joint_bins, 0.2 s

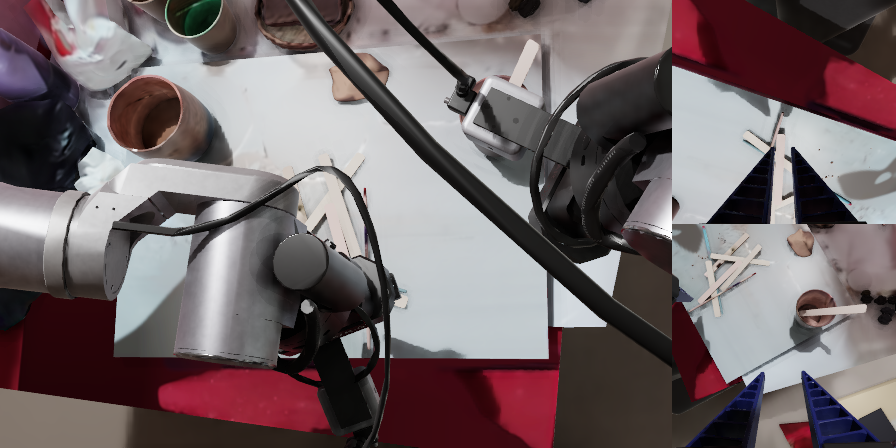R joints -45 -79 70 -122 -64 41 -94, 294 -200 162, 19 38 -91, 90 -44 0, 39. L joints -57 20 -87 -94 49 73 154, 191 -11 53, -10 -4 -99, -37 93 0, 19. Camera 136 -204 859, 17 25 -95, 4 -97 -25

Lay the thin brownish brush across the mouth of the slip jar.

128 128 128 128 128 128 128 99 113 123 110 128 132 120 128 43
